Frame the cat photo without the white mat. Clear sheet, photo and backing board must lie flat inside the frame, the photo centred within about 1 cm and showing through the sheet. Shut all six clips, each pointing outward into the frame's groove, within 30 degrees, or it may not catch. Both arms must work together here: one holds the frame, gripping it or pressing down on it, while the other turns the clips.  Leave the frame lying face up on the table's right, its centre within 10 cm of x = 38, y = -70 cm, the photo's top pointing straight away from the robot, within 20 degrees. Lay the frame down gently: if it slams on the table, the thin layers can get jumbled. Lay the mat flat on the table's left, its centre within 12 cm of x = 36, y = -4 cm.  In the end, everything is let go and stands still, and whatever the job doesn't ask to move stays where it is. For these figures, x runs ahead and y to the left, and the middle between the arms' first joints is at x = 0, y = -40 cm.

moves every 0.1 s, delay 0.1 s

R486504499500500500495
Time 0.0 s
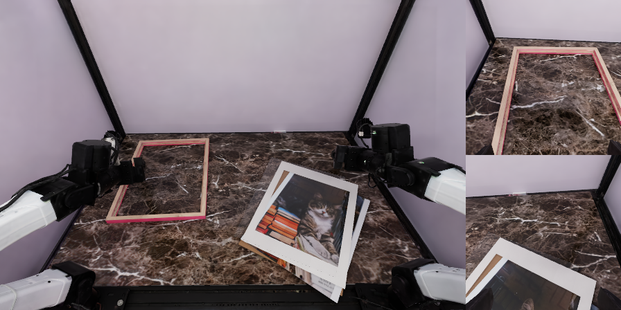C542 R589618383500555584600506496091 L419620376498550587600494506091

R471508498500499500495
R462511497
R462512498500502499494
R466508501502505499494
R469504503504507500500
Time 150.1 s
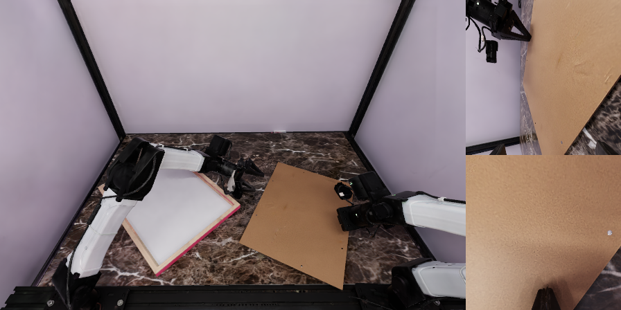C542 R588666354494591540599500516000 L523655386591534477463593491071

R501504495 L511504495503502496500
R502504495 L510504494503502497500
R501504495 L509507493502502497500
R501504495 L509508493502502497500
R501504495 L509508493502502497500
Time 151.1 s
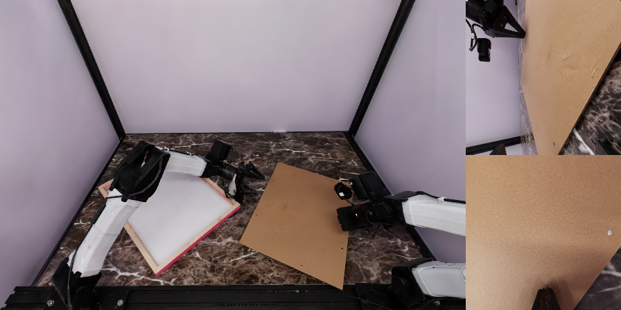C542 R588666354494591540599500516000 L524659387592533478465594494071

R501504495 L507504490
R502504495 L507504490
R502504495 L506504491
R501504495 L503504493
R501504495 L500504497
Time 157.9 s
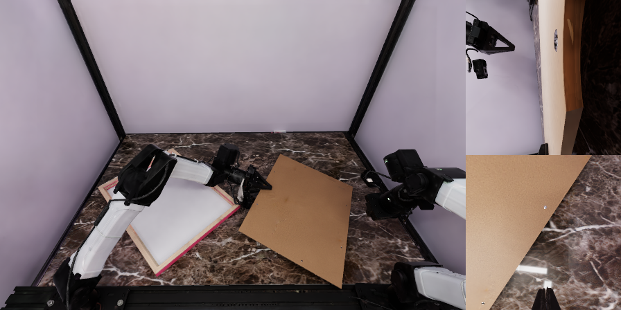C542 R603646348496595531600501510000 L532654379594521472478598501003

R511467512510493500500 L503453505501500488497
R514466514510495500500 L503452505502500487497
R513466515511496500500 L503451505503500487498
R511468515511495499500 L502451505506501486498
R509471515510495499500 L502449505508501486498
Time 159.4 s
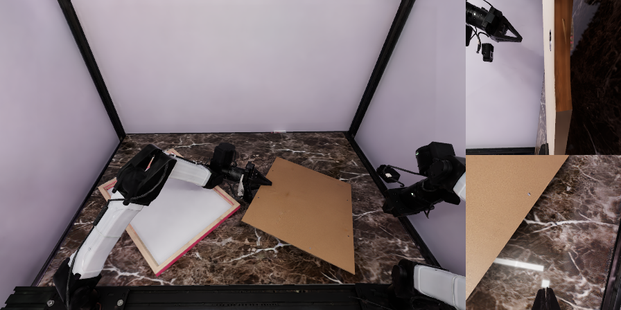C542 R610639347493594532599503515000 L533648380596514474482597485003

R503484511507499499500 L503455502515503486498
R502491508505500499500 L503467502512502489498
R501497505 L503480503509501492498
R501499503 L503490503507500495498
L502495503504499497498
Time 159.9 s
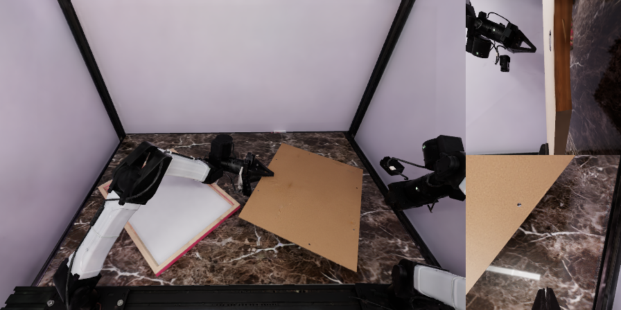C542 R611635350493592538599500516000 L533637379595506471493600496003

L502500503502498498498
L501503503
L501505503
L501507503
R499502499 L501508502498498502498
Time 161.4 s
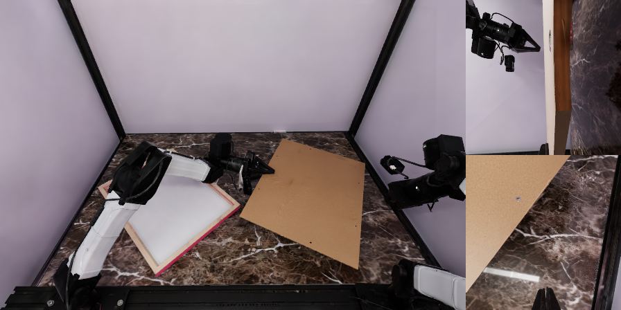C542 R611635350494592539599500516000 L533635380596505472495600499003

L500503500
hold
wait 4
R509490504504503500500 L488496497496496502498
R519480507509506501500 L476494495492492504498
R527470511514509501500 L470487493485490507498
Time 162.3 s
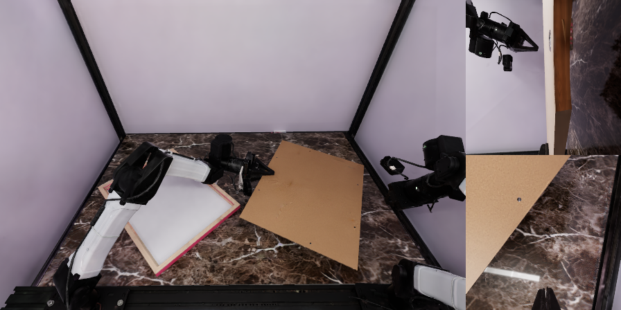C542 R612635350495592539599501512000 L532640379596507474491599494003

R529461515519509501500 L469468494482489506498
R527455520522507500500 L474445496482490504498
R527453521522506500500 L474438493480490505498
R518463518517502500500 L473442491477490506498
R509472514512499499500 L470451489474490507498
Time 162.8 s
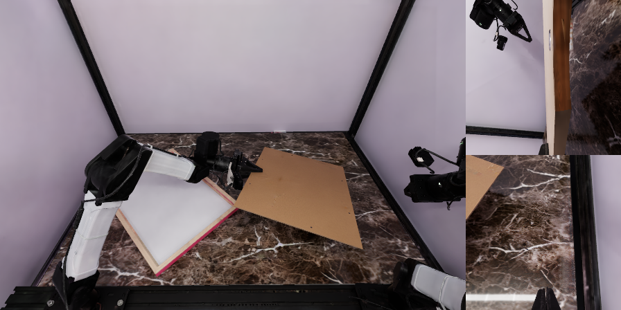C542 R624625354501583556600502495000 L521627378598511484485594471003

R501481511508496499500 L469461489471490508498
R500485508506496499500 L467467489470489509498
R500486507505497498500 L466470488469489508498
R501486507505497498500 L465471487470489507498
R502488506504498498500 L465472486470489506498
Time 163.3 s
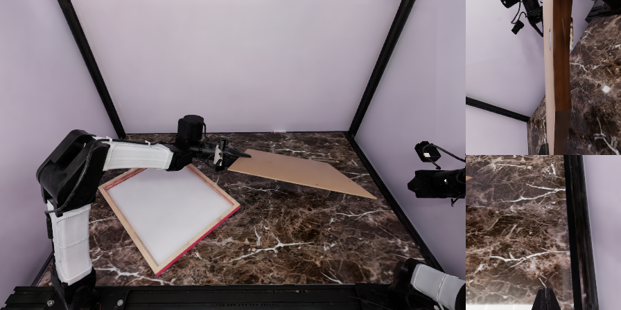C542 R624623355500581559600502497000 L510613377599516494484579441003

R501491504503498499500 L465473485470489505498
R501497502 L464477485470489504498
L464480484470489504498
L463483484470489503498
L464486484470489502498
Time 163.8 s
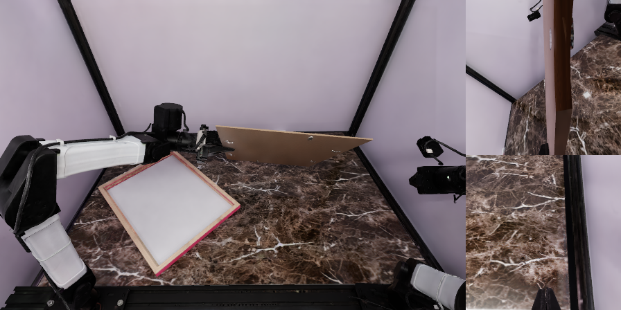C542 R624620356500579562600501499000 L498602374598519503492556418003

L463489483470489501498
L464491483471489500498
L464494483471489500498
L464495483471489499498
L464498483471489498498
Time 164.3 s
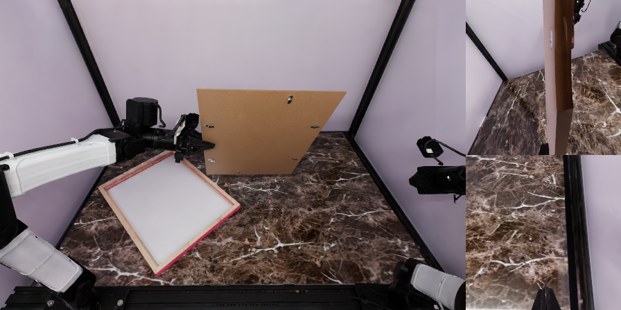C542 R624620356500579562600501499000 L484596371597522512506527404003

L464501483471490497498
L465503483472490495498
L466504482472491494498
L467505480472492493498
L468504478473493492498
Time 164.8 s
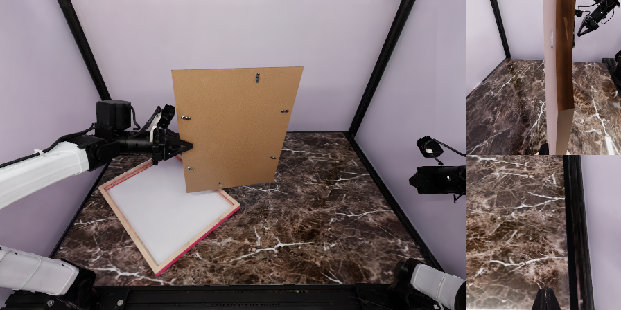C542 R624620356500579562600501499000 L469596369594524524526495404003

L469505477473494491498
L470507477473495490498
L472510477473495489498
L472513477473495489498
L473515477473495488498
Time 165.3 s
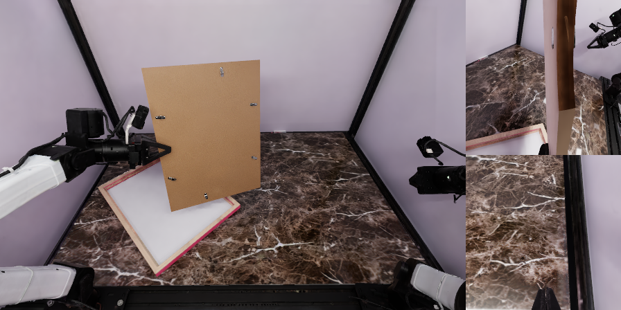C542 R624620356500579562600501499000 L455598366591524533540464416003

L474514477474496488498
L475515478474496488498
L477516477474497488498
L478519477474497487498
L479521476474497486498
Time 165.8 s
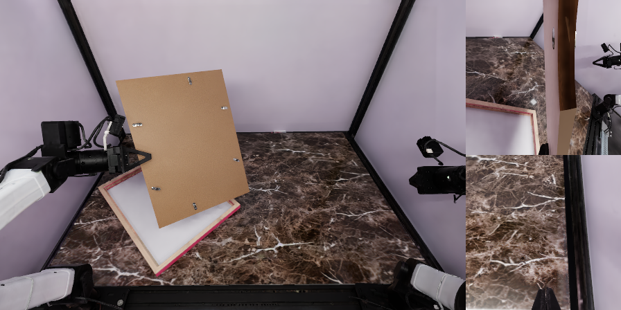C542 R624620356500579562600501499000 L441602364587525542547438437003

L480522476473497485498
L482521476474497484498
L484522475474497483498
L486524475475498482498
L487525476476498481498
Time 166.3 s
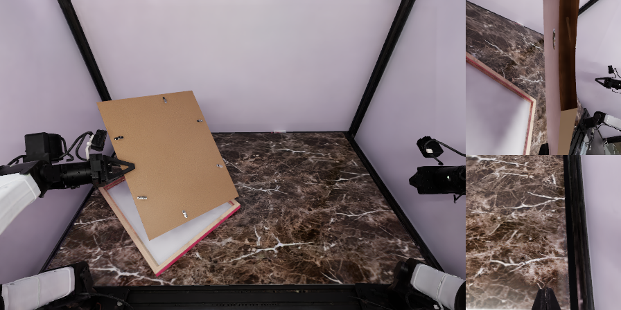C542 R624620356500579562600501499000 L429610361582529549548419467003

L489526477477497479498
L491525477478497478498
L493523477480496476498
L496526479483496475498
L499528481486496475498
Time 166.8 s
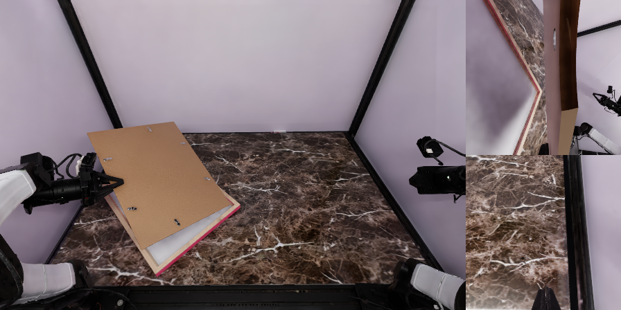C542 R624620356500579562600501499000 L419623358579534550539408500003

L503525484490497477498
L504517488495497479498
L505510491499497481498
L506505492501497483498
L506501494502497484498
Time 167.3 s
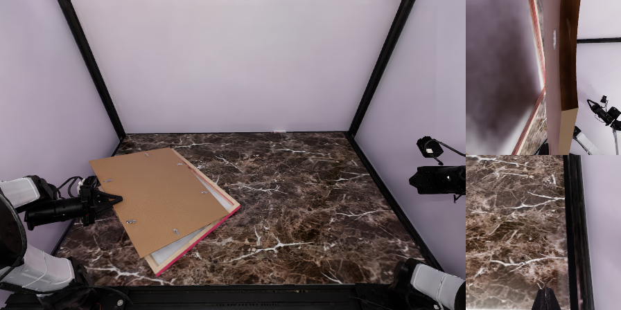C542 R624620356500579562600501499000 L416637354580534549529406517003

L506498495503497484498
L506496495503497485498
L507496495503497485498
L507496495503496486498
L507497495503496486498
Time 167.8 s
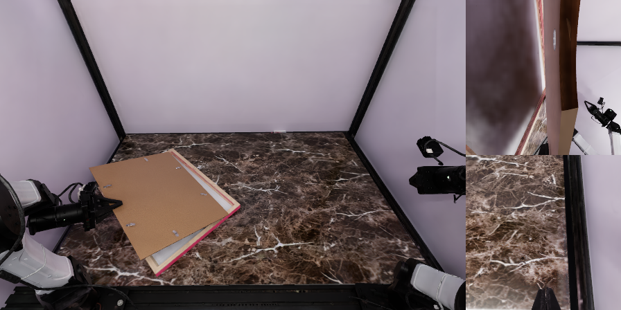C542 R624620356500579562600501499000 L415640354581531550525405518003

L507497495502496487498
L507494496503497488498
L508492496504497489498
L508490497504498489498
L508490496503498489498
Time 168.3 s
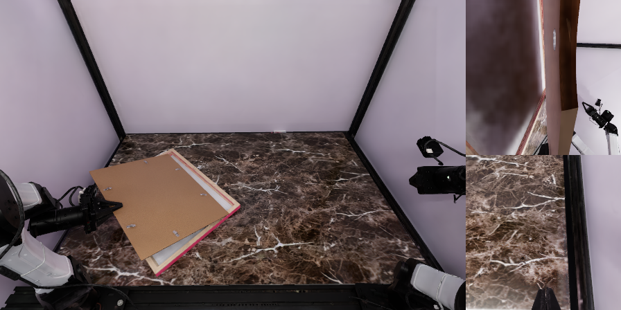C542 R624620356500579562600501499000 L415642354581530551523405519003

L508490496503498489498
L508490496503497489498
L508489497502497490498
L507489498501497490498
L504487501502497492498
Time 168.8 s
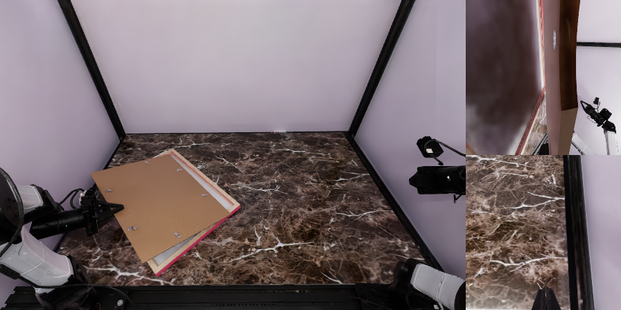C542 R624620356500579562600501499000 L416642352582527551520404518003

L502488503502498493498
L502491502502498495498
L501495501501499497498
L501498501
hold
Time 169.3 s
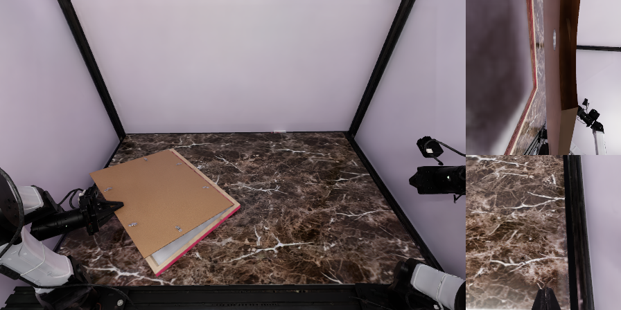C542 R624620356500579562600501499000 L417639353582520554513402516003

hold
hold
L499502500
L499502500
L499502500
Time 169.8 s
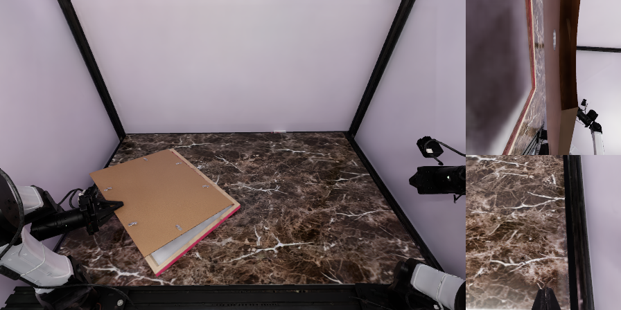C542 R624620356500579562600501499000 L417639353582520554512402517003

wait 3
L502507502498500500498
L504512504497499499498
L504512504496498499498
L503511504
L499508506
L498509506
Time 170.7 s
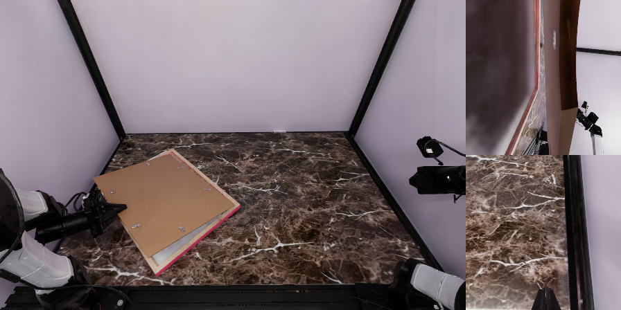C542 R624620356500579562600501499000 L418643354581521555511403521003

L500510504
L501512502
L501512502
L501510502
L501506502
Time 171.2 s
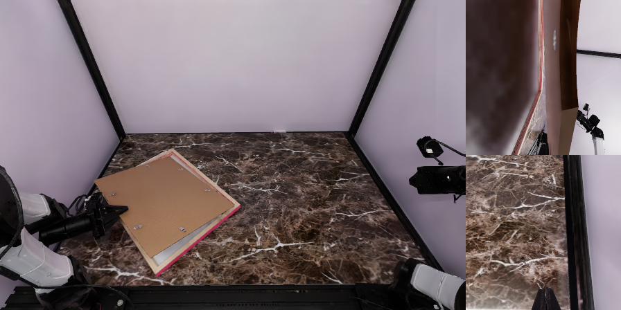C542 R624620356500579562600501499000 L418646354581521555511403522003

L501503502
L501502502
L501502501
hold
hold
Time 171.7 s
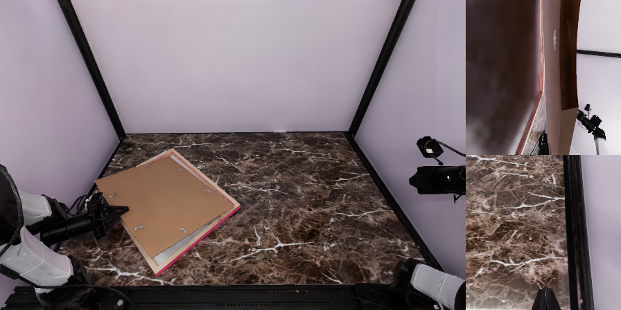C542 R624620356500579562600501499000 L418647354581521555511403521003

hold
hold
hold
hold
L498500503
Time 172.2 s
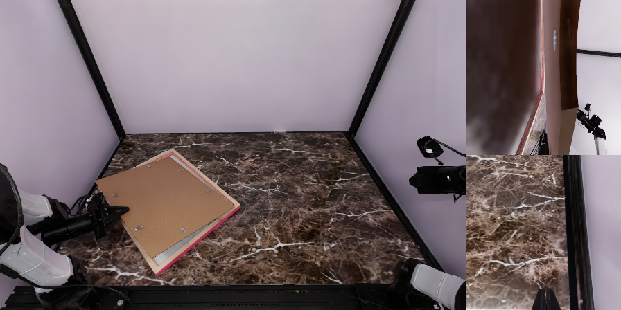C542 R624620356500579562600501499000 L418647354581521555511403521003

L496500506
L495500508500501500498
L493499510
L493499510
L493498510
L494498509
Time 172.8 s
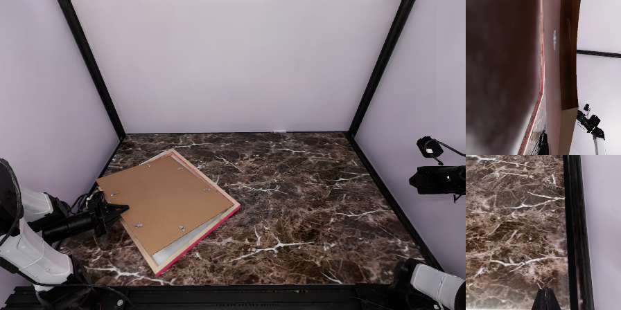C542 R624620356500579562600501499000 L416648357581520554510403520003

L494498509
L495498508
L496498506
L496499505
L496498505
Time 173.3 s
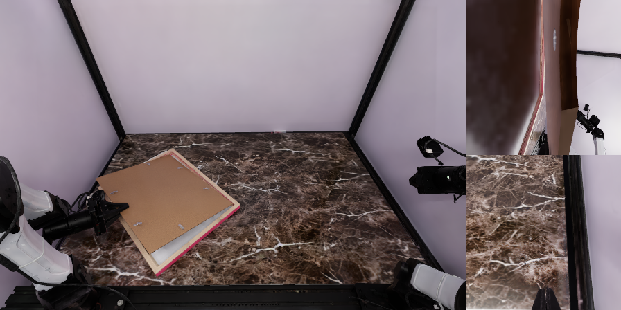C542 R624620356500579562600501499000 L416648358582520554510403520003

L496498505
L497499504
L498500502
L498501501
L498501501
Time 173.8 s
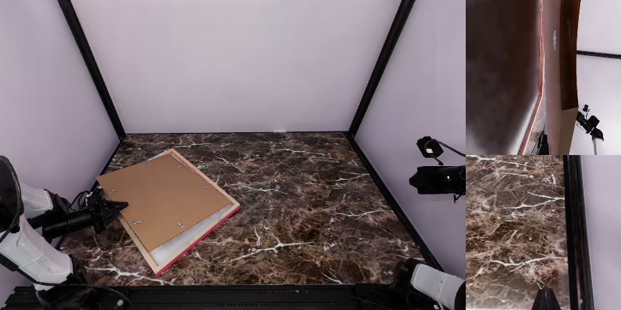C542 R624620356500579562600501499000 L415647359582520554510403521003

hold
hold
hold
hold
hold
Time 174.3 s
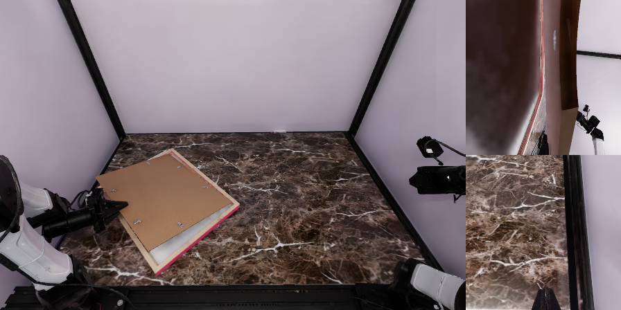C542 R624620356500579562600501499000 L415648359582521554511403521003

hold
hold
hold
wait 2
L500502499501501501498
L500505499502501501498
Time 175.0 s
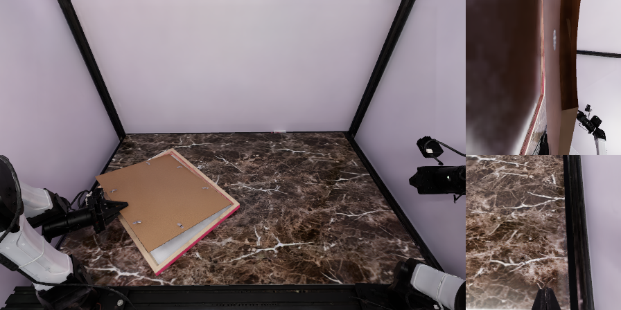C542 R624620356500579562600501499000 L415648359582521554512403520003

L500505499
L501506498502501502498
L500507497502501502498
L500506497
L500505497
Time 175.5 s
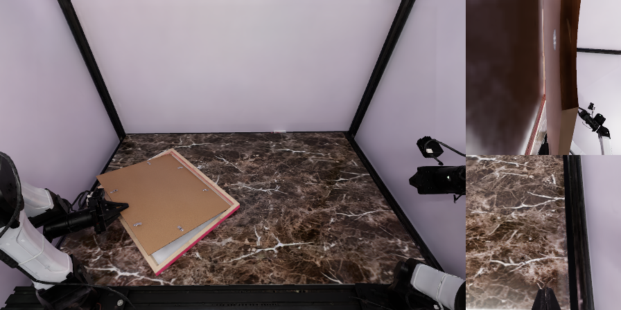C542 R624620356500579562600501499000 L415650359582522553515403517003

L500502498
L500501498
L500501498
L500501498
L500501498
hold
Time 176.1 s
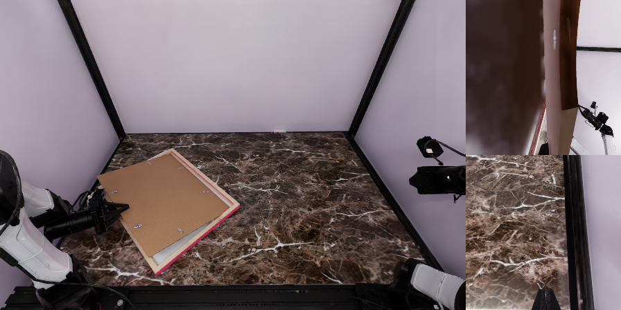C542 R624620356500579562600501499000 L415651359582522553516403516003

hold
L501501498
L501500498
L502501498
L502501499
L502501499
L504501501
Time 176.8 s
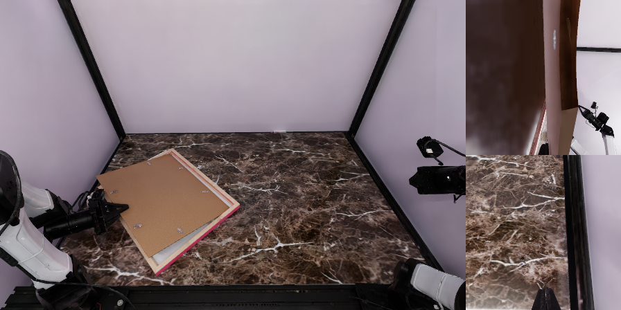C542 R624620356500579562600501499000 L415651359582522553516403516003

L507501504
L509501507500500499498
L510501510
L507501509
L505502509500500499498
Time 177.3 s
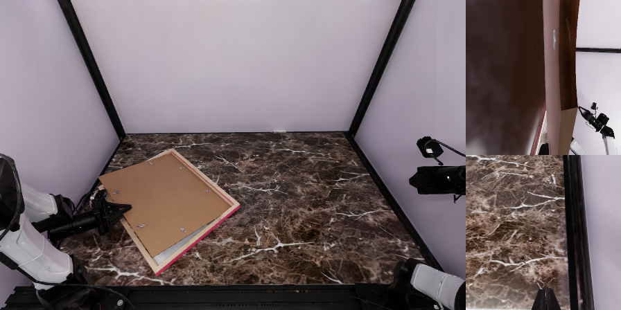C542 R624621356500579562600501499000 L417652360582521554515402515003

L504504508500500498498
L504504506
L504506506500500498498
L503507505501500497498
L503508504501500497498
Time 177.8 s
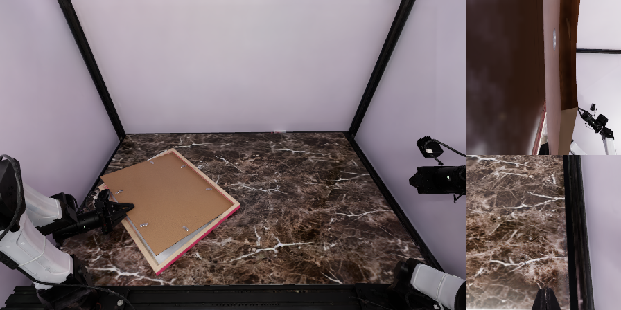C542 R624621356500579562600501499000 L418653361582519555513402514003

L503505504
L502502504
L502501503
L502501503
L502501502
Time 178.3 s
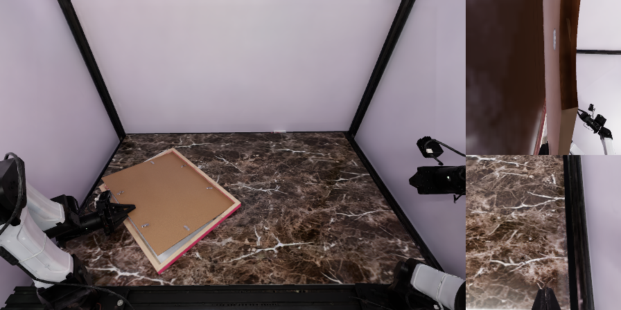C542 R624621356500579562600501499000 L418654362582517555511401513003

L502501502
L502501501
L502501501
hold
hold
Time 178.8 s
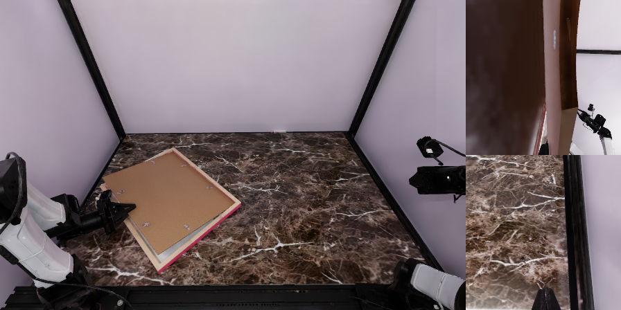C542 R624621356500579562600501499000 L418654362582516555511401513003

hold
hold
hold
R485502502501498500514 L501500499499500500514
R471505504501495500507 L501499499499500500508
R460506507502493500505 L501498499500500500506
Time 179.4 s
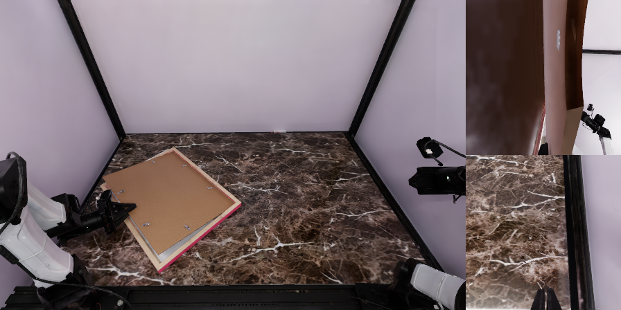C542 R621623356498580560600502501010 L419654362582516554510402514013

R457503509504493500500 L500498501497500505504
R461502511506495500500 L499498502495500509506
R464502512506497500500 L499497503493500513505
R463501514506497500506 L497497505493500516508
R463500515507498500506 L496500505491500517508
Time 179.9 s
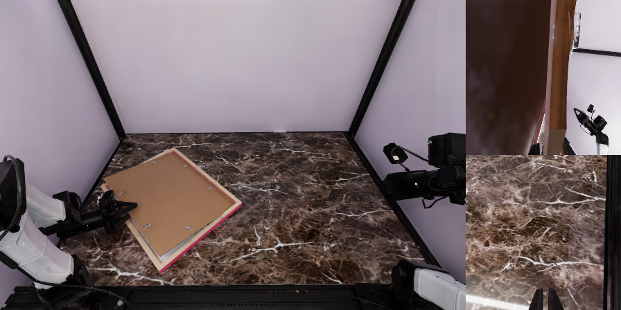C542 R602627357488580559599503516005 L420653361582525552515404523019

R463499516507498501505 L496502504491500517500
R463500516507499501500 L495505504490500517500
R463498517508499502500 L495507504490499518500
R463499517508498502500 L494507504490499517500
R461500517508498502507 L494507504490499517505
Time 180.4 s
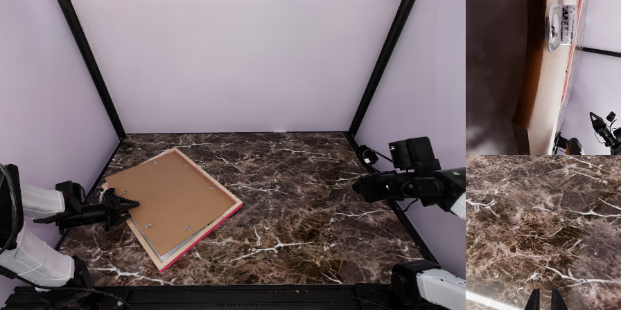C542 R586630359481578560596503527009 L421655361578544545529411536024

R460500518508498502507 L492507505490499517505
R459498518508497502500 L492507506491499517500
R458497518508497503500 L491504506494499514500
R457496518509497503500 L491500506498499511500
R457495517509497504500 L491497506501498508500
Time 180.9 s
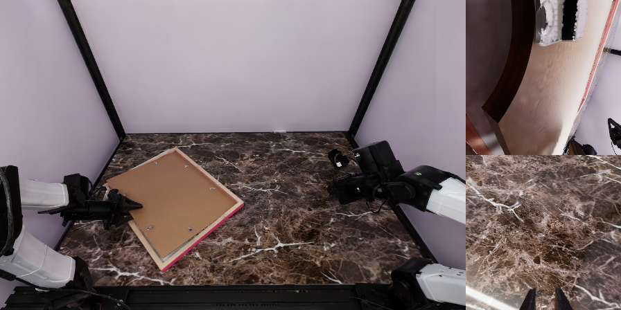C542 R570635362476577558593502536015 L422659361572558538540421546029

R455496518509496504507 L488495504502499507500
R455495518509496505507 L485493502503499507500
R454493518509496505500 L482493500503499506500
R451491518510495506500 L480492498504500507500
R449488519510495506500 L479492498504500507500
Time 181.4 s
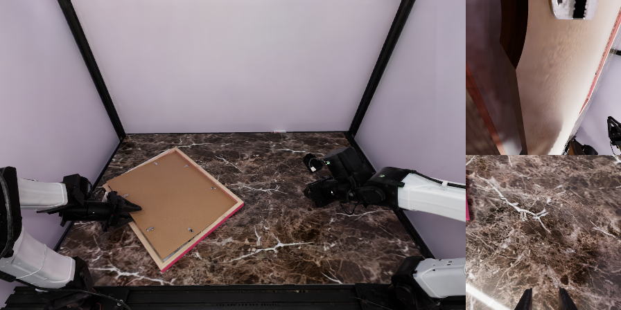C542 R555642364471577556590501544021 L420659358571561536540423550029

R448484520511495507500 L480491499505501507500
R445480522512495508507 L480490498505501507500
R444479522512494509507 L479490497506501507500
R445480521511494508505 L480490497506501507500
R444481520510494508500 L482485497505502507500
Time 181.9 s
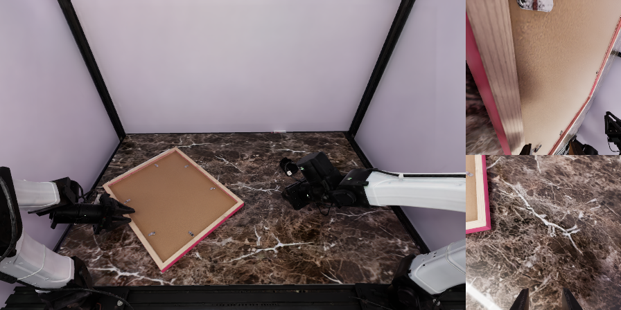C542 R539646367465575555585501553028 L416657355570562537541424550029

R442481519510493508500 L485480498505502506500
R443481518510493508500 L485476499505502506500
R442483517510493508507 L487473499505501505500
R442483516510492507507 L489470498504501504500
R442483515510491507500 L491469498503501504500
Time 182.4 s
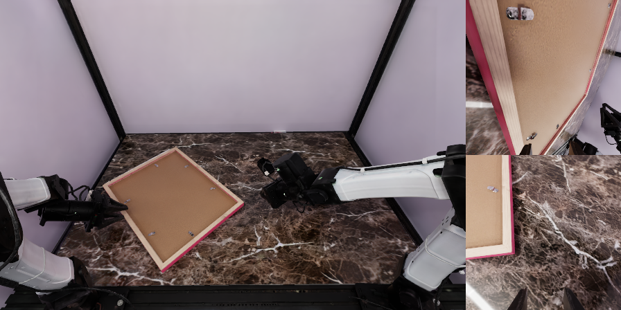C542 R522649371459573554580501559034 L413650355569562538542423548029

R442487514510491507500 L492476499503501504500
R444490514509491507500 L493485499503501503500
R446492512508491507500 L493493499502501503500
R456488509507493507500 L493495500503501503500
R464489508507494507500 L492495502504501504500
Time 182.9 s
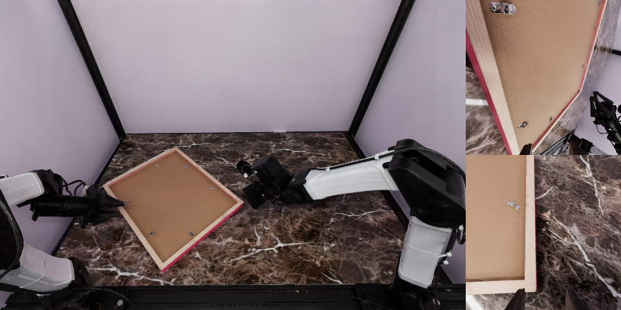C542 R508654375454571553576499565034 L413646354569562537543423548029

R470490507507496507500 L492495503504500504500
R472493507506496507500 L492495503504500504500
R473494506506496507500 L495497503503500503500
R474491505506496507500 L497498501
R474487505506496507500
